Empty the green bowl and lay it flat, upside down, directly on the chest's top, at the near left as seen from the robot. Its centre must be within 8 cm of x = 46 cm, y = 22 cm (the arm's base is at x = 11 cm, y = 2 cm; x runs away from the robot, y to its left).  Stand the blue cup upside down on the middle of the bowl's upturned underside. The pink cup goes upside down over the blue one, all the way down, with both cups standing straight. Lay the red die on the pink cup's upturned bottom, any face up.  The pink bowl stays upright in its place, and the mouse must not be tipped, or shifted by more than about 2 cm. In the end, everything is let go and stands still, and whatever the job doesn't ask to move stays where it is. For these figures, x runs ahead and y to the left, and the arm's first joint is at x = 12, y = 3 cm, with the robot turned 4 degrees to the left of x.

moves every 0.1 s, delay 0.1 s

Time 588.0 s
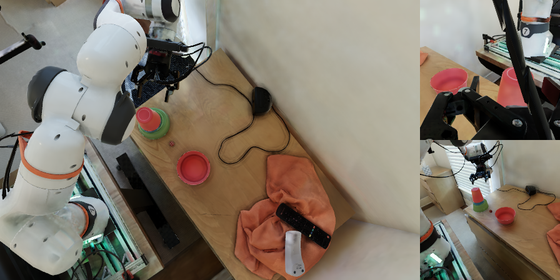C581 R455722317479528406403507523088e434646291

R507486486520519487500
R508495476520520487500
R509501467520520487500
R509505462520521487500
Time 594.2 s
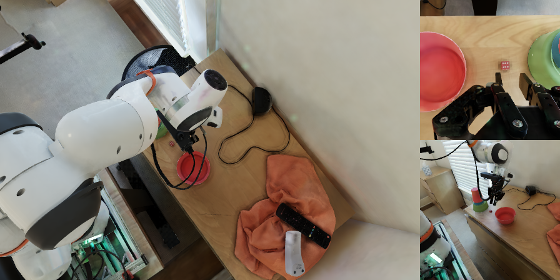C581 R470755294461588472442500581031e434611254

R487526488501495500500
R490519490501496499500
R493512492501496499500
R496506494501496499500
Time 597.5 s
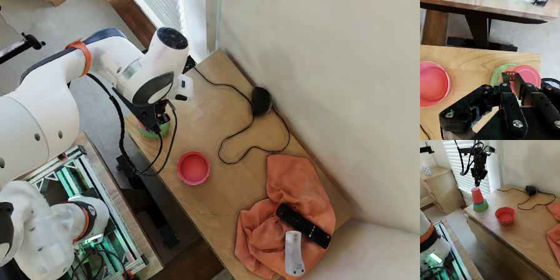C581 R452721303467590470435501576014e408598243

R490496518499504503490
R489496518499504503490
R489496518499504503490
R489497518498504504490
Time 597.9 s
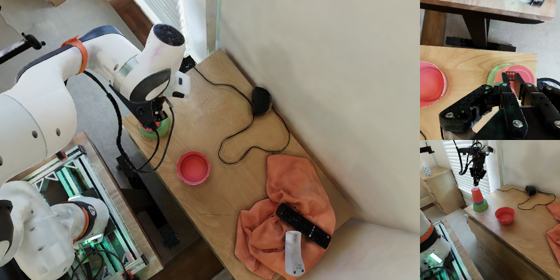C581 R450720305467590471435501576014e408598243

R491497516498504504490
R493497515498504504490
R495498513499504504490
R495498512499504504490
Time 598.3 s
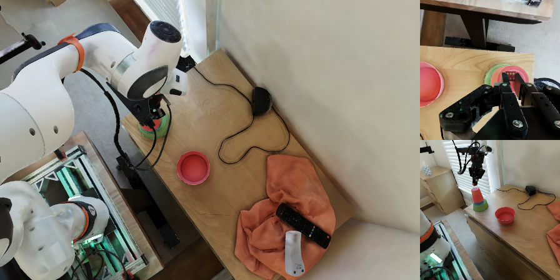C581 R448720306467590471435501576014e408598243

R495498512498504504490
R496498511498504504490
R497499510498503503490
R499500508499502502490
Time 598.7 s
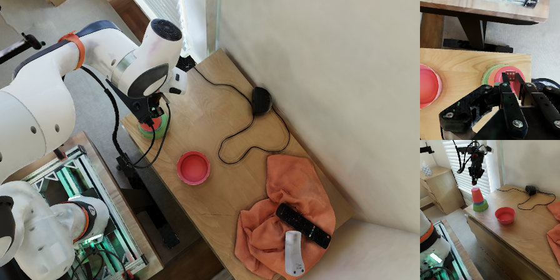C581 R447719308464589471437500577014e409598244

R500501504
hold
hold
R501499498
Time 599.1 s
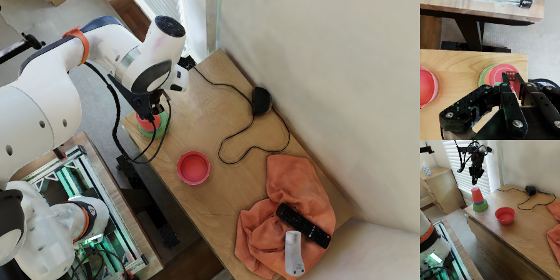C581 R447720309463588470438500578014e410599246

R500499498
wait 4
R500499498
R500499498
R500499498
hold
hold
R499500498
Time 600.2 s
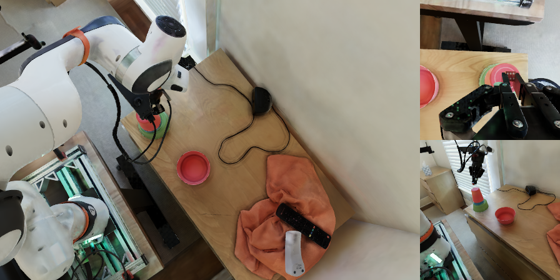C581 R447720309463588471438500578014e410599245

R499500498
R499501498
hold
hold
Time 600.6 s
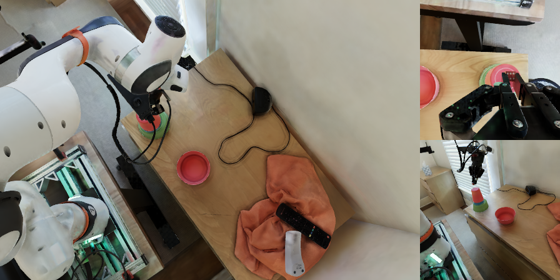C581 R447719309463588471438500578014e410599245

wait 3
R501504501
R501507501
R502513501
R502518502
R503519503
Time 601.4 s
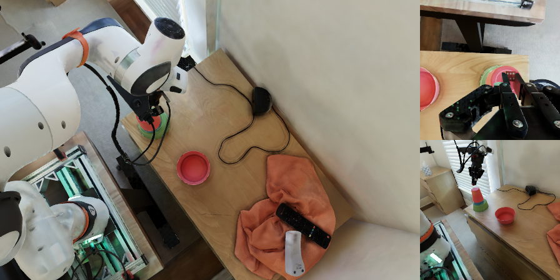C581 R447721308463588470438500578014e410599245

R503518504
R504514504
R504511505
R504508505
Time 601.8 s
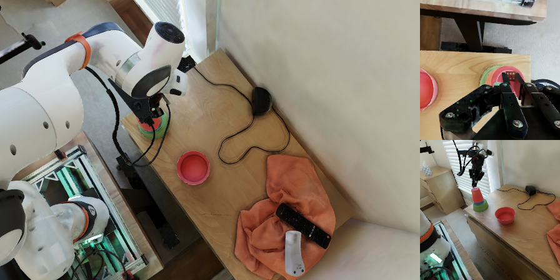C581 R446723308463588470438500578014e411599246

R504507505
R504507505500500500524
R504507505500500500524
R504507504500500500523
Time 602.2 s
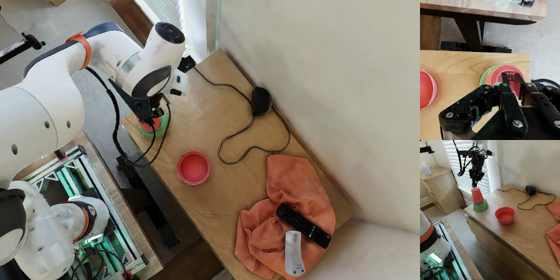C581 R447724308463588471438500578019e411599246

R504505503500499500514
R503503503500499500505
R503500502
R503492502
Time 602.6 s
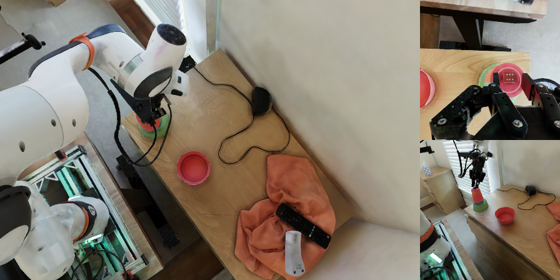C581 R447726309462588471438499579037e412600247

R503485501
R505472495
R507460489
R515454479
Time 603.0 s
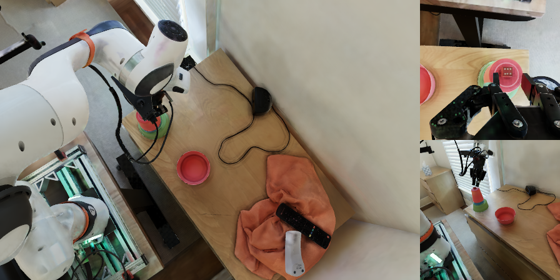C581 R448723310463588471438499578037e412599247

R522452471
R521460470499500500540
R516468473499500501540
R506479481499499501540
